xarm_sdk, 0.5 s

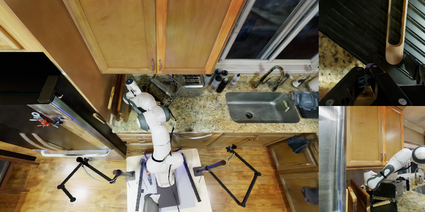R 672 156 111, 5 -13 -99, -95 29 -8, 40. Camera -121 54 1436, 46 -6 -89, -14 -99 0
arm.set_servo_cartesian([671.7, 155.9, 110.9, -175.2, -6.2, -107.4])
arm.set_gripper_position(403)

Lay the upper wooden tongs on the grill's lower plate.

arm.set_servo_cartesian([570.4, 173.1, 210.3, -177.6, 2.3, -103.1])
arm.set_gripper_position(402)
